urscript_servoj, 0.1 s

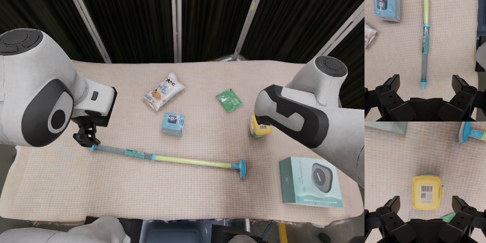R joints -15 1 7 -142 0 143 114, 474 -305 149, 1 0 -100, -25 97 0, 85. L joints 0 -40 0 -155 -1 113 46, 321 247 290, -4 -2 -100, -100 0 4, 85. Camera 146 -15 848, 37 5 -93, 13 -99 0
servoj([-0.2539, 0.0109, 0.1289, -2.4703, 0.0047, 2.4874, 1.9853]) # right
rq_move(0) # right
servoj([-0.0018, -0.6965, 0.0014, -2.6996, -0.0167, 1.9643, 0.7983]) # left
rq_move(0) # left

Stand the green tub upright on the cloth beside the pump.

servoj([-0.2600, 0.0320, 0.1361, -2.4563, -0.0123, 2.4842, 2.0083]) # right
